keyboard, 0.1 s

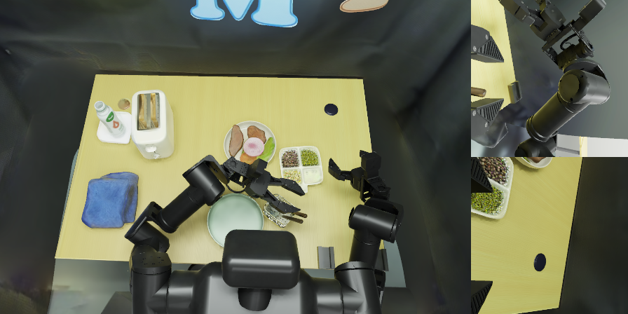R 375 1124 455, -21 58 79, 96 -1 26, 108. L 188 1046 264, 90 31 -32, -33 -2 -94, 49. Camera 1256, -1 93 37, 100 1 0

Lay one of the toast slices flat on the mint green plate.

L> a18 r4 w12 k1 q4 j3 z5
